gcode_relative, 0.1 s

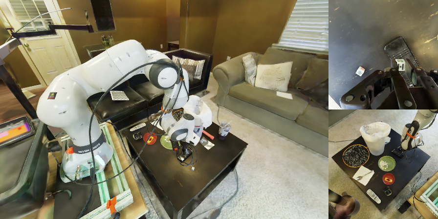R 490 -58 92, -1 2 -100, 38 92 2, 15. Camera 87 -497 907, 40 70 -59, 86 -52 -3

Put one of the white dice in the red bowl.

G91 G1 X-9.6 Y27.8 Z-1.6 A0.1 B-0.2 C-3.5 S0.4
